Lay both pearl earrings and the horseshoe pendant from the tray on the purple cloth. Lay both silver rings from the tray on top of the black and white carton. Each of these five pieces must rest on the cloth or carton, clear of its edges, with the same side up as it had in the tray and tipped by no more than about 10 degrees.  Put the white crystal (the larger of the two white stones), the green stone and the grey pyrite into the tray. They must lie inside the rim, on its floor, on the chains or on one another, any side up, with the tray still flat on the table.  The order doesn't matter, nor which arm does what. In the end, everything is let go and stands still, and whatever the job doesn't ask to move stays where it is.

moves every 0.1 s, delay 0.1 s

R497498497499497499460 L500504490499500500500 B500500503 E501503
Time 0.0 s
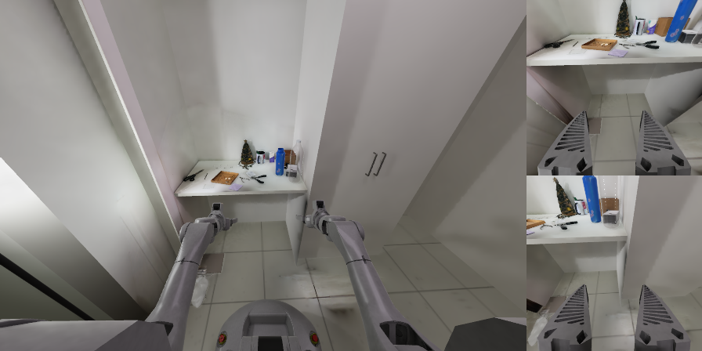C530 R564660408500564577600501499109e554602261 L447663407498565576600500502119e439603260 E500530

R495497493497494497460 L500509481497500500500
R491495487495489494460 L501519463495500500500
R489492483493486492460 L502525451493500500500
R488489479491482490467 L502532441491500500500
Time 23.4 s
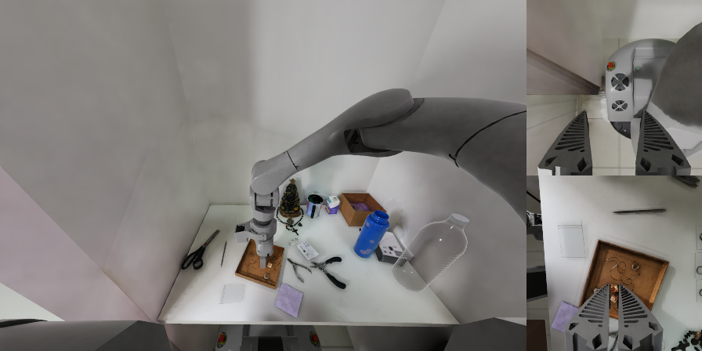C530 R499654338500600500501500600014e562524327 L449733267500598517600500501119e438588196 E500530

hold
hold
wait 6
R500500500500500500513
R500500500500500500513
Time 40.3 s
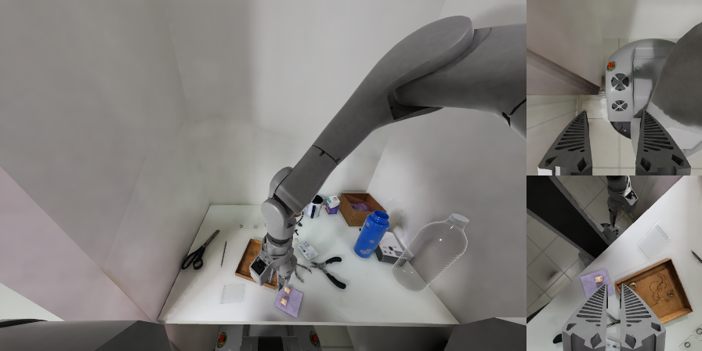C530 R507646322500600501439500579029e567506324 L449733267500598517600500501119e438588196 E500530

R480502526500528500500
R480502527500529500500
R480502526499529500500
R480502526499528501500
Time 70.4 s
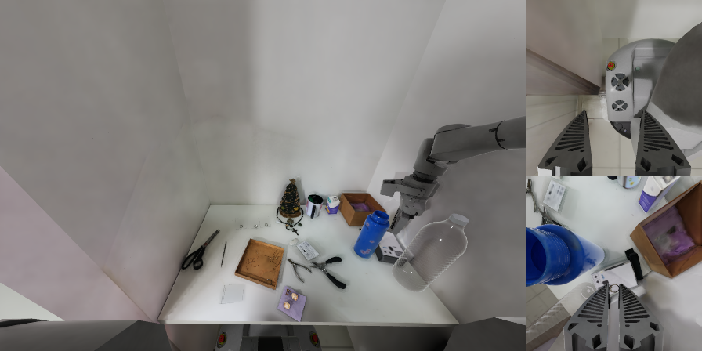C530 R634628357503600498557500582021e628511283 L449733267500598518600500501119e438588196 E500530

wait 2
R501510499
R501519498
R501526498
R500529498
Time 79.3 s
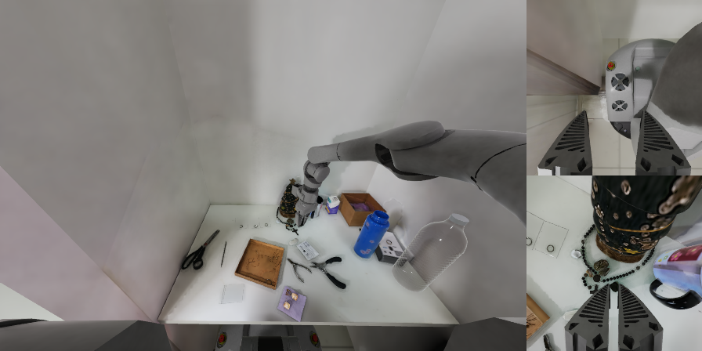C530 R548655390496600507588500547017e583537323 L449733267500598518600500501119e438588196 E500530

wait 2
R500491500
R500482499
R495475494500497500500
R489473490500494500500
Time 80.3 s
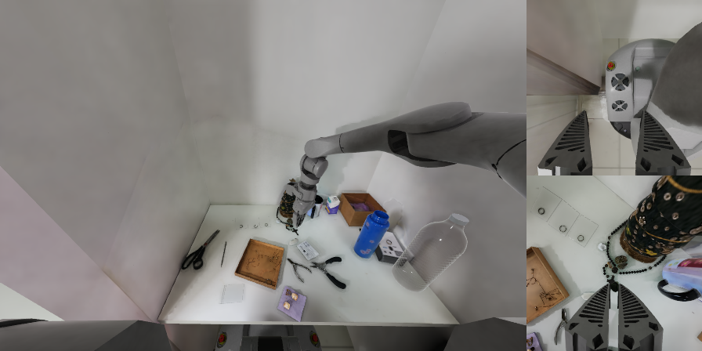C530 R539647379495600506572500570017e587527322 L449733267500598518600500501119e438588196 E500530

R463495470500471501500
R463496469500471501500
R465498467500471500500
R465497467500471500500
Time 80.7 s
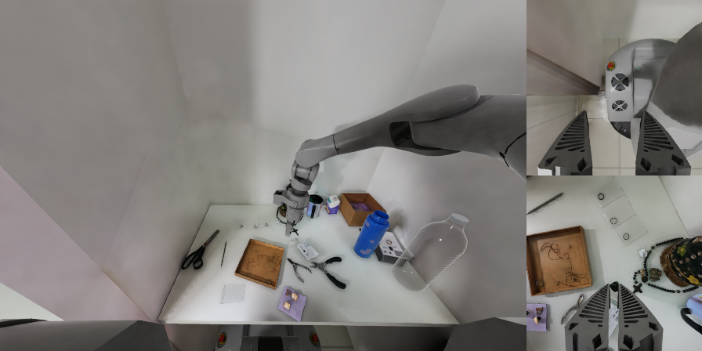C530 R526647366493600503537500593017e585521323 L449733267500598518600500501119e438588196 E500530

R465497467500472501500
R466498468500472501500
R472501474500476500500
R478504479500481500500
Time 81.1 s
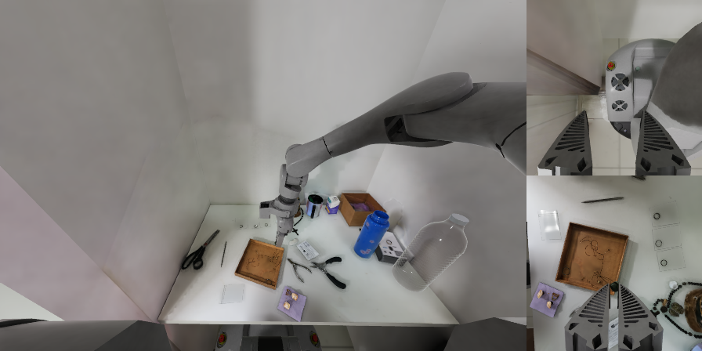C530 R513647354492600500499500600017e581518324 L449733267500598518600500501119e438588196 E500530

R486510487500490500500
R491514492
R496514496
R498511498
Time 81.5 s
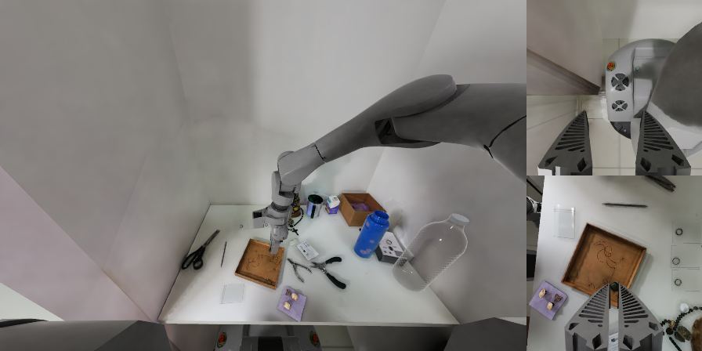C530 R509651350492600499490500600017e577519325 L449733267500598518600500501119e438588196 E500530

R500508500
R500506501
R499504502
R499502502
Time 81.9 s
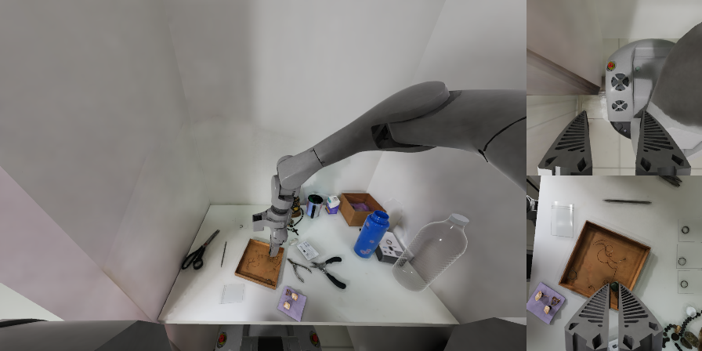C530 R509653350492600499490500600017e577521325 L449733267500598518600500501119e438588196 E500530

hold
hold
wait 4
R500500500500500500514
R500500500500500500512
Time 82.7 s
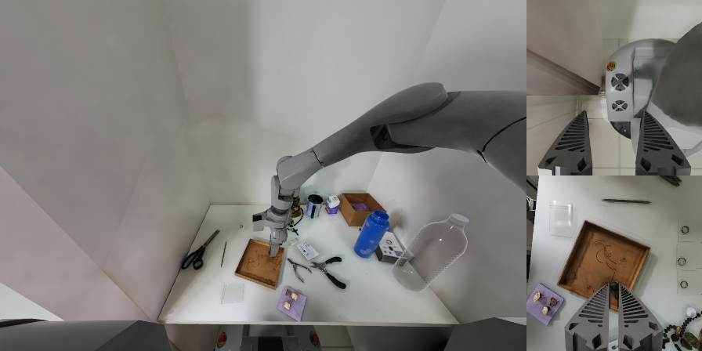C530 R509653350492600499490500600022e576521325 L449733267500598518600500501119e438588196 E500530

R500500500500500500507
hold
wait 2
R500492499
R500483499
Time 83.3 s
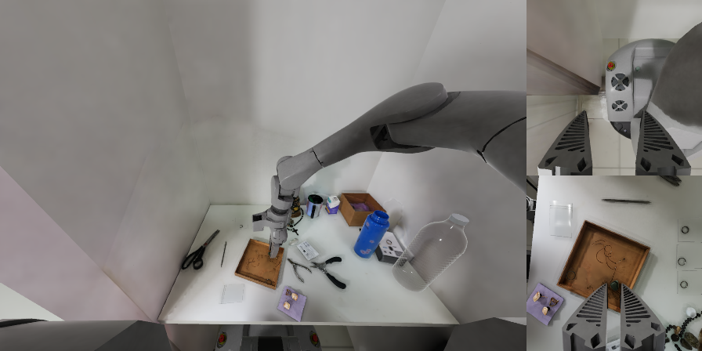C530 R509653350492600499490500600028e577520325 L449733267500598518600500501119e438588196 E500530

R499480495500497500500
R498481491500494500500
R498487489501488499500
R497491489501485499500
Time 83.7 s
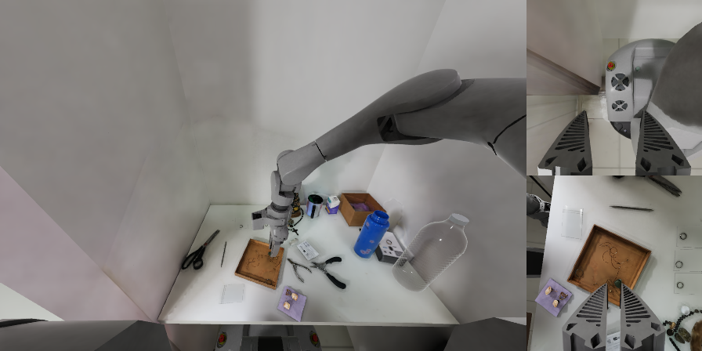C530 R508647347493600499479499598028e577515325 L449733267500598518600500501119e438588196 E500530

R497496484501481499500
R497498482501477499500
R496499479501474498500
R496499479501473498500
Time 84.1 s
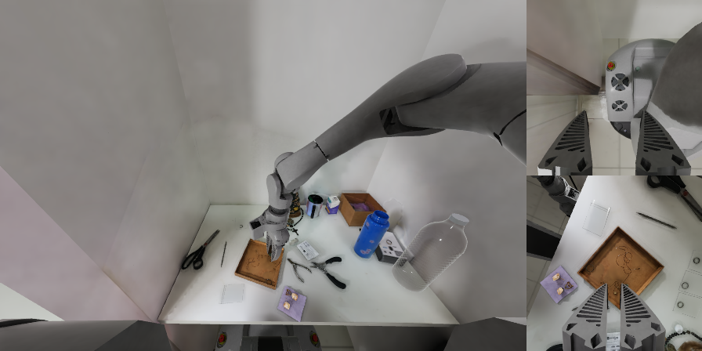C530 R507647340495600499447498585028e574510324 L449733267500598518600500501119e438588196 E500530

R496499478501473498500
R496499478501473498500
R497499477501472498500
R498499478501472498500
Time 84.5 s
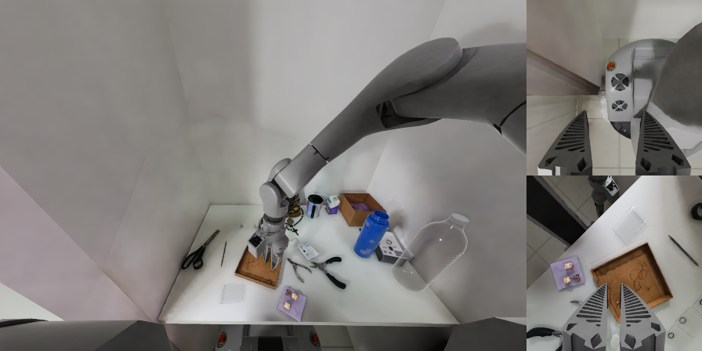C530 R506647333497600500422498562028e570506324 L449733267500598518600500501119e438588196 E500530

R498499480501475498500
R498499482501478498500
R500500486500483498500
R501499490500488498500
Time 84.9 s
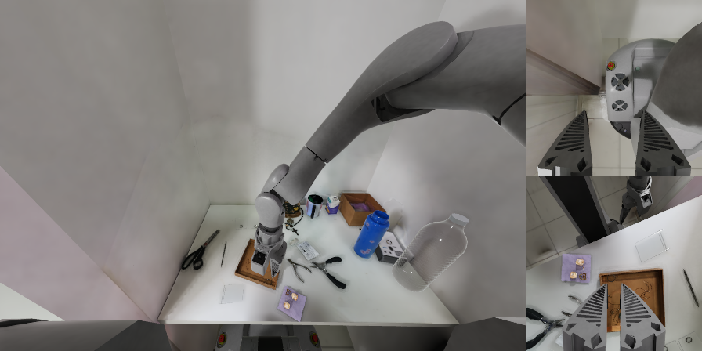C530 R504648326499600500406499533028e565502324 L449733267500598518600500501119e438588196 E500530

R502499495500494499500
R502499498
R502499500
R502499500
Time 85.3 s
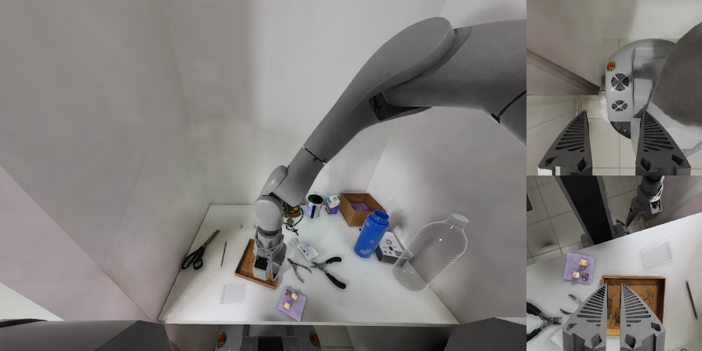C530 R505648325500600500404500529028e564502324 L449733267500598518600500501119e438588196 E500530

R502499500
R501499500
R501499501
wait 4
R500506500
R500512499
R499515499
R499515500
R498512501
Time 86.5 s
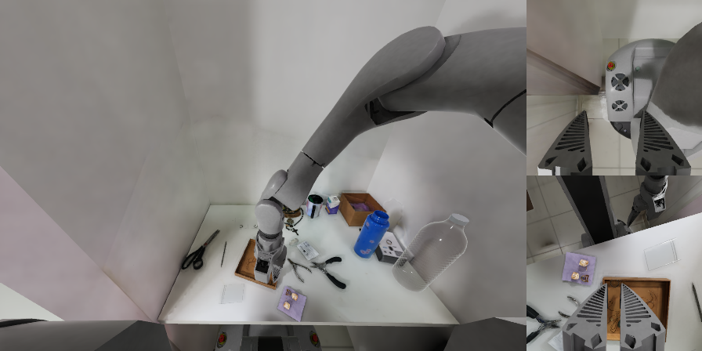C530 R505652324500600500404500529028e563504324 L449733267500598518600500501119e438588196 E500530

R498510501
R499507502
R499506502
R498505502
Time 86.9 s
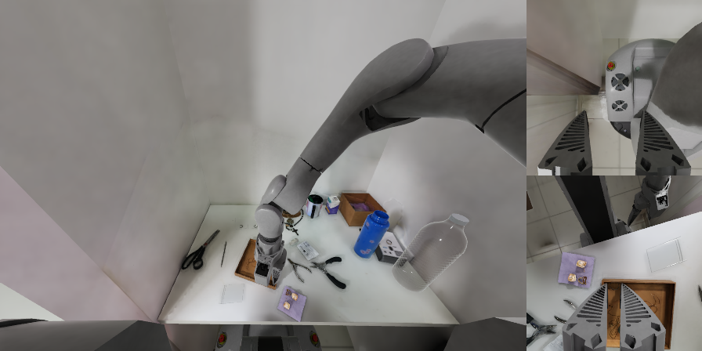C530 R505655324500600500404500529028e563506325 L449733267500598518600500501119e438588196 E500530

R499504502
R499503502
R499503502
R498503503
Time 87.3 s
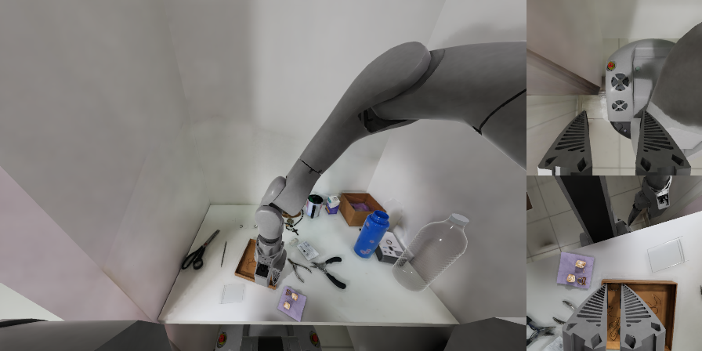C530 R505655324500600500404500529028e562507325 L449733267500598518600500501119e438588196 E500530

R499502503
R499502502
R499501501
R499501501
hold
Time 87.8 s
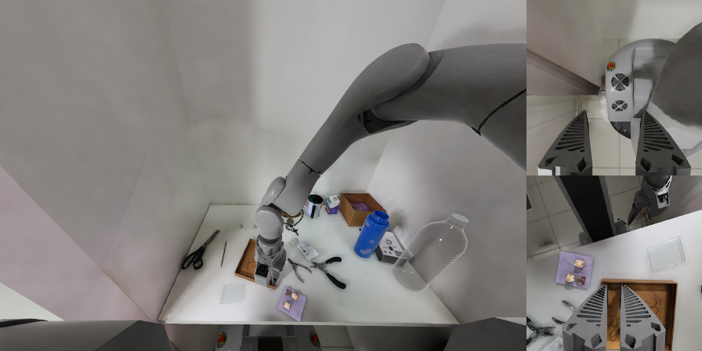C530 R505656325500600500404500529028e562507325 L449733267500598518600500501119e438588196 E500530

hold
R499501500
R499501500
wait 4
R499501500501501500495
R499501500501501500495
R499501500500500500495
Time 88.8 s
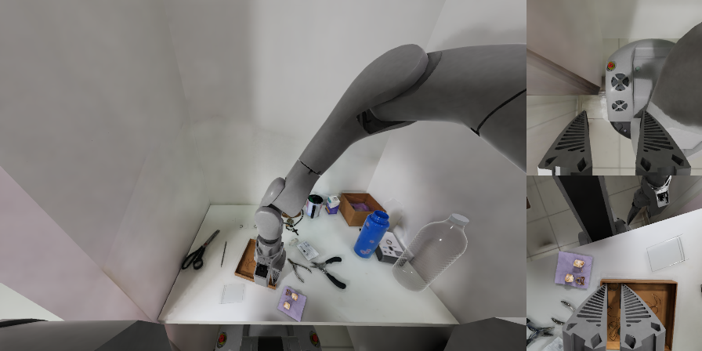C530 R505656325500600501404500529023e562507325 L449733267500598518600500501119e438588196 E500530

R500499501500501500494
R500499500500501500495
R501498500500500500494
R500498499500500500495
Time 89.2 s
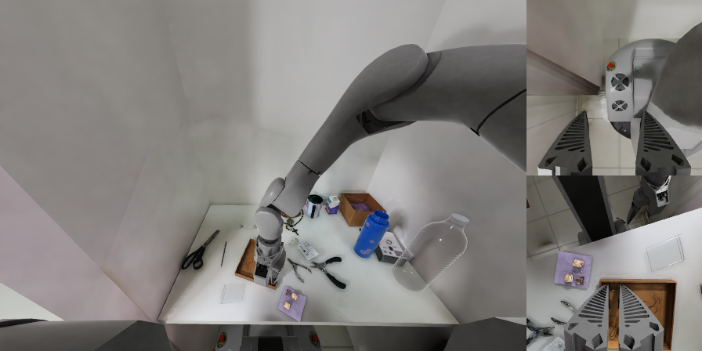C530 R505656325500600501405500530020e562507325 L449733267500598518600500501119e438588196 E500530

R500499499500500500495
R500499500500500500507
hold
hold
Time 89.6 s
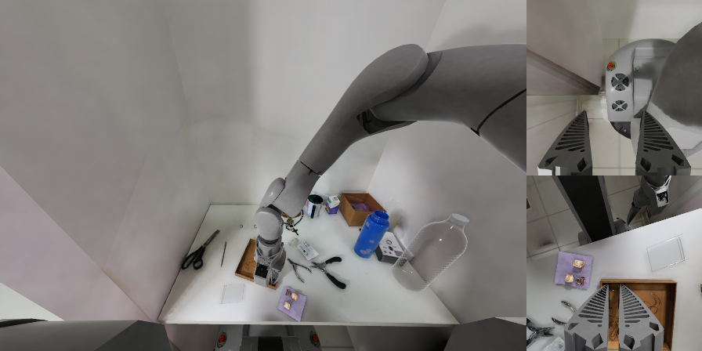C530 R505656325500600501405500530020e562507325 L449733267500598518600500501119e438588196 E500530

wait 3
R499491499
R499482499
R506473505500502500500
R513468508500505501500
